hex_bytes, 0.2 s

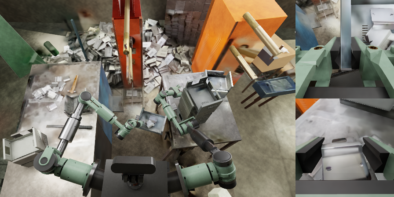R 337 1328 820, 64 62 46, 51 10 -85, 59. L -61 1299 517, 13 89 44, 96 0 -29, 12. Camera 1385, 1 87 49, 100 -1 0

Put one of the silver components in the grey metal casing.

8067FF7FF800800800463800800800800800800FFF
